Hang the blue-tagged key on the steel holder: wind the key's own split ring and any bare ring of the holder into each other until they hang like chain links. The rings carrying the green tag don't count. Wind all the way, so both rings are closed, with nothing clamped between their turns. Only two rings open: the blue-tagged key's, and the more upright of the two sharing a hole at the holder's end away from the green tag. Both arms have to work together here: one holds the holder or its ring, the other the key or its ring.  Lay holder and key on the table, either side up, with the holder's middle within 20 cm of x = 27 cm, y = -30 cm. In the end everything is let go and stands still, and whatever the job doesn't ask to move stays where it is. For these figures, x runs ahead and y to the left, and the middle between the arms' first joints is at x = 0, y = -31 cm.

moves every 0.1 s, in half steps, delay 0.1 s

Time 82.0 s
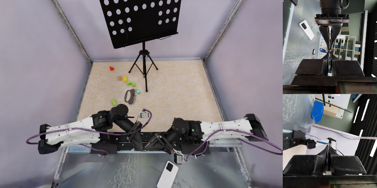C560 R500648258426509433511404475003 L496648261578524443513404476002

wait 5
R500500500500500500514
R500500500500500500511
R500500500500500500509
hold
hold
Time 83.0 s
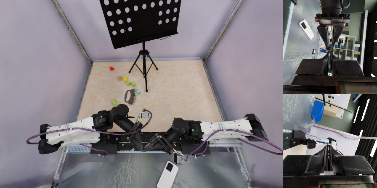C560 R500648258426509434511404475014 L496649261578524442513404477002

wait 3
R501500497497512492500 L501498502500500490499
R501498497495524486500 L501498502499500481499
R499500498494536480500 L499500503497500471499
R499494498494542477500 L498498501495502467499
R492490510494550477500 L498490501494502463499
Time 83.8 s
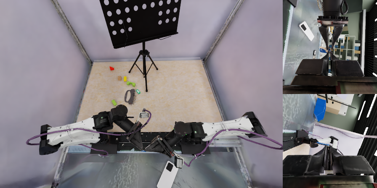C560 R501651255420515442501403475014 L496651261580518442506403477002

R490482517497552478500 L501480502495502460499
R491480518498554479500 L502478503493502458499
R492478520500554478500 L503478505493500458499
R492478520500554478500 L503478505493500458499
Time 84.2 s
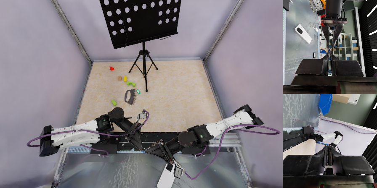C560 R500650255413523457487404476014 L496651261580506440492402480002

R492482520501554477500 L505478507495498460499
R495482521504554488500 L503476508496496469499
R497482521504552499500 L503474508497494475499
R500482517506550508500 L500474507498494482499
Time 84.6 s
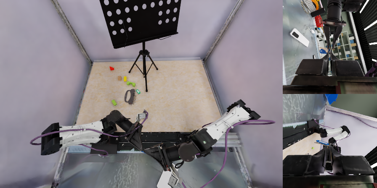C560 R499651255408535481470408477014 L496651260577493437477404482002

R500482514508548512500 L504482509498492489499
R499484513508546512500 L503484508497492492499
R498482511508546512500 L503486508497494492499
R500482510502534511500 L503486508497494492499
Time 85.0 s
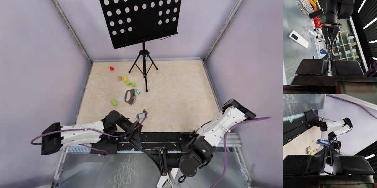C560 R498650255405531501469408477014 L496651260578491437475405483002

R500482510500524507500 L505484507498494494499
R502486511496514505500 L507486507498494494499
R502488506497508502500 L506488505499494496499
R501492504497506502500 L505492504
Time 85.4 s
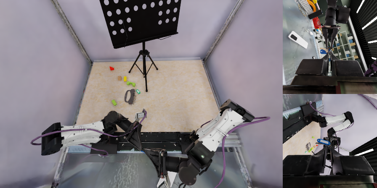C560 R498649256405528510470407479014 L496650261578489438473405483002

R501496502 L505496504
L505498504
L504498502
L504500502
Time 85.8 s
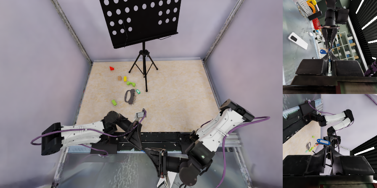C560 R498649257405528511470406480014 L496649261578488439472405483002

L504500502
L504500502
L504500502
hold
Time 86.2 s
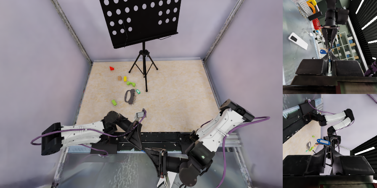C560 R499649257405528512470407480014 L496649261579488439472405483002

L504500502
L504500502
L504500502
hold
R499498498499490498500
R500496500496484498500
R502496499493476497500
R502494496492470496500
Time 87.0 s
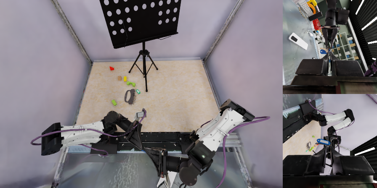C560 R499648257405529509469407481014 L496649262579488440473405483002

R501496494492466496500
R502500489492464496500 L499504498
R501502484496470498500 L495508496
R502504482499476498500 L494510495502506503499
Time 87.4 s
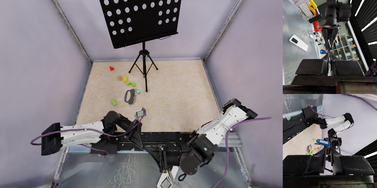C560 R499647259405532499469407483014 L497648262581487442472406482002

R502504482500484500500 L493510493502506503499
R501502484501486502500 L493508493502506503499
R500500483499488503500 L493506493501506502499
R500498486498488504500 L493504493501506502499
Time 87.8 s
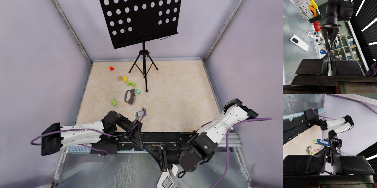C560 R499648259406534495467407481014 L497649262581488442473405482002

R501496487498490504500 L494502495
R500496490498494504500 L495500496
R500494493 L496500498
R499494498
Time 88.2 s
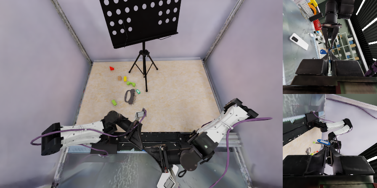C560 R499649257406534491469407480014 L497649262580489440473405482002

R498494504
R498494504
R498494504
R499494503
R499496503
R499496503
R499496503
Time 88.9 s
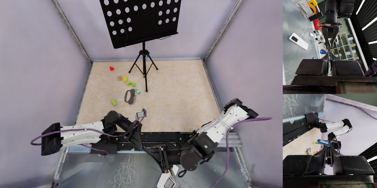C560 R499648257406533490469407480014 L497649261579488440473405482002

R501498504
R499498506
R499498506
R497496507
R498496504
R498496504
R498496501
R499496503
R499496503
R499496503
R499496503
R498496501
hold
R498496501
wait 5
R499498503
R498496504
R498498504
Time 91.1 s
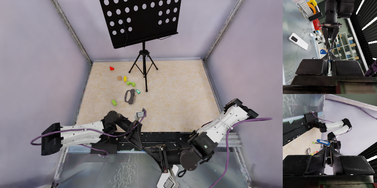C560 R499647257406532491470407480014 L497649261579488440473405482002

hold
R502506499
R502506499
R502506499
R502506499
R502506499
R502506499
R502506499
R503506501
R503506501
R503506501
R503506501
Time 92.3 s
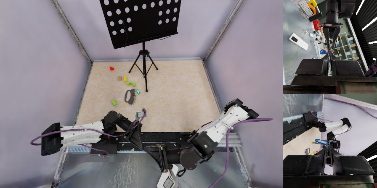C560 R498647257406532491470406481014 L497649262579488440473405482002

R503508501502498499487
R503508501502498499487
R500506500500500500492
hold
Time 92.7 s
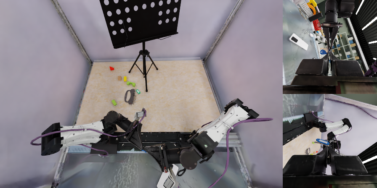C560 R499647258406533490470407480005 L497648262579488440472406482002

hold
hold
hold
hold
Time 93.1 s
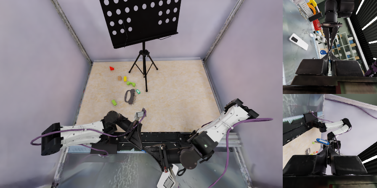C560 R498647257406532490470407481004 L497649261579488440472406482002

hold
hold
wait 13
L503500501498500501514
L503498501498500501509
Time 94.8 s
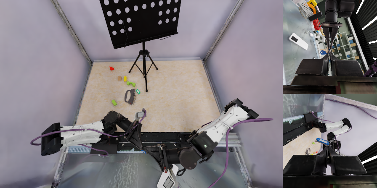C560 R498648257406532490470407480004 L496649261579488440472406482002

L503498501500500500507
R500492500
R501492502 L501496502
R501492502 L501494502
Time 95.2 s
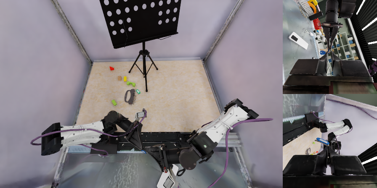C560 R499649257406534490469407479003 L497650261579489440474405483011

R499492503 L501494502
R501492502 L500494500
R501492502 L500492500
R500492500 L500492500
R499494503 L500492500
R499494503 L499492498
R501496502 L499494498
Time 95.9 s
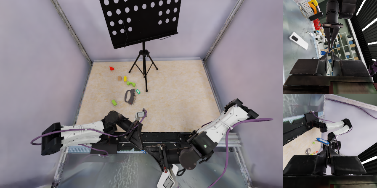C560 R498648258406533491470407480003 L497650262580489441474405483011

L497494499
L497496499
L497496499
L498498497
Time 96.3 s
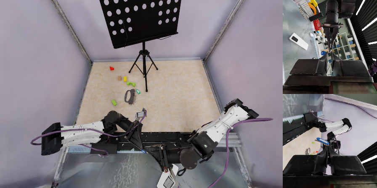C560 R499647258406532491470407480003 L497649262580488441473405483011

L498498497
L498498497
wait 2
R502502499499488506498 L497498499502500506500
R502504499498478511498 L497498502503500515500
R502504499496468515498 L496498505503498522500
R501506497497462517498 L495500506502498528500
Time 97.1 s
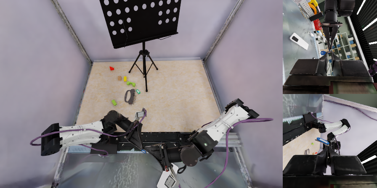C560 R499647258405528484476405480003 L497647262580491441475405480011

R497506492500458517498 L495510503501498533500
R498514487501456516498 L497516499500500539500
R499516484503454515498 L498518497500500539500
R500516483504454517498 L498518497500498539500
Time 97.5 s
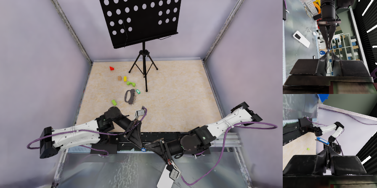C560 R499646260406519470487403479003 L496646263581500442484404478011

R502514482506454515498 L498518497500498539500
R504514481506452515498 L497520495500498539500
R505512479506452515498 L497518492500498539500
R504516478507450514498 L497518492502498538500
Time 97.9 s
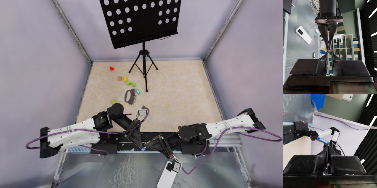C560 R499646261413510452502403476003 L496646263581513442499403477011

R504516478507460510498 L497520495501498530500
R504516478503472505498 L498520497500498522500
R505516479501482502498 L499520498500496514500
R508514483500488500498 L498516497498498511500
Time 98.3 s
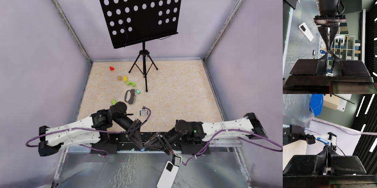C560 R499647260418507443509404474003 L496646263579521443508403476011

R505512487499490498498 L497512495500500510500
R505512489501492497498 L497510495498500508500
R503512491501494497498 L497508495500500507500
R502510496 L499504498
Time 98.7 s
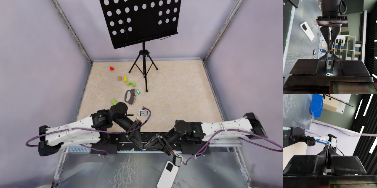C560 R499648258421507439511404475003 L496648262579524444512404476011

R502508499
hold
hold
hold
